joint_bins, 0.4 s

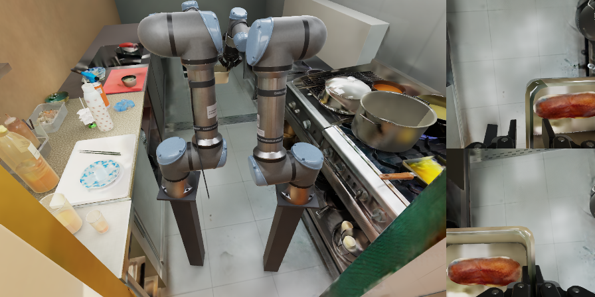R joints 104 -74 89 -124 -85 6, 619 71 259, 29 16 -94, 18 -98 -11, 8. L joints -78 -101 -88 -81 84 2, 591 211 266, 2 -11 -99, 17 -98 11, 29. Camera -593 0 800, 72 7 -69, 7 -100 -2

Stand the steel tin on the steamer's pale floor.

128 128 128 128 128 128 0 129 129 136 119 128 128 87
